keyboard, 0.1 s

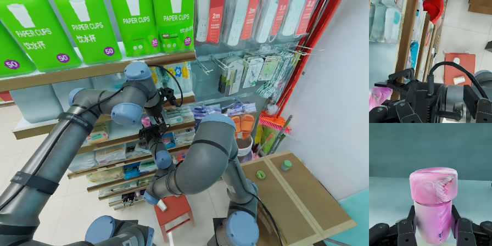R -243 657 614, -44 16 89, 90 -1 44, 41. L -126 518 493, 8 97 21, 47 14 -87, 62. Camera 1786, -2 72 69, 100 3 0

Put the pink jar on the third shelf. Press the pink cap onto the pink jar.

R> a2 f6 w5 x40 L> x1
